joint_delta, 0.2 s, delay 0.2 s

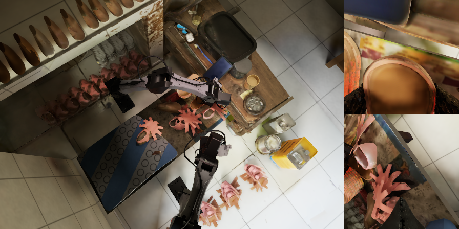R joints 35 68 55 -48 -4 72, 232 -155 162, 35 32 -88, -51 -72 -47, 0. L joints -41 142 122 -71 -20 -61, 395 65 26, 20 29 -94, 35 -91 -20, 68. Camera 16 -180 1311, 13 19 -97, 84 -54 0

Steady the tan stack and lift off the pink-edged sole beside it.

L516518522481531520495
